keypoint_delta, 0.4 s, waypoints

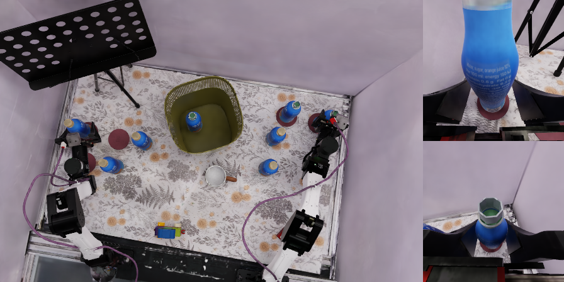R 449 1412 299, 37 17 92, 93 0 -37, 54. L -512 1472 264, -13 2 99, 99 0 13, 87. Camera 1547, 0 99 14, 100 0 0

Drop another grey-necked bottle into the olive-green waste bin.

R499477498540486486463486517 L504472442520533491510536503
